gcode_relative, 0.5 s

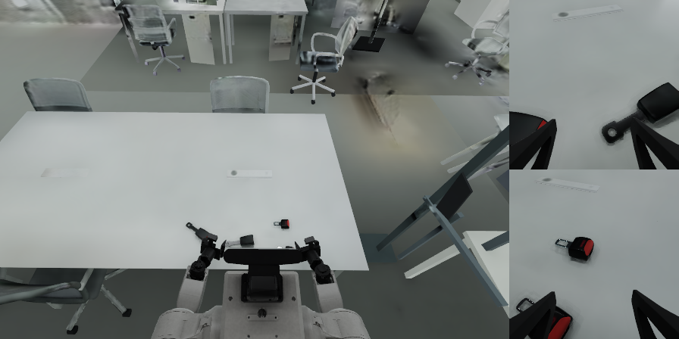R 435 -234 112, 87 24 -43, 28 -96 4, 72. L 444 194 106, 84 -30 -45, -34 -94 -1, 71. Camera -43 25 1311, 62 -1 -79, 0 -100 1

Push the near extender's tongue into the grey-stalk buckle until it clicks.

T1 G91 G1 X-12.7 Y9.2 Z-10.4 A-1.9 B4.2 C18.4 S72.2
T2 G91 G1 X5.8 Y-42.9 Z-9.2 A2.2 B3.5 C-20.3 S71.8
